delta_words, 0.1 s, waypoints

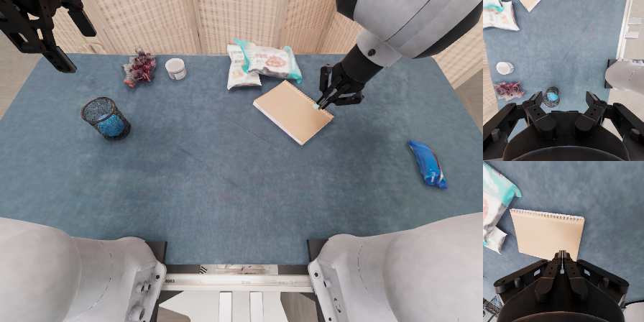R 220 416 380, -31 95 1, 69 23 -69, 2. L -258 207 300, 0 100 -3, 1 -3 -100, 85. Camera 511, 0 90 44, 100 0 0

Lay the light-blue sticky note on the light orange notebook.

R left 16 down 13 away 18 tipaway 4 ccw 10 tipleft 6 close 2
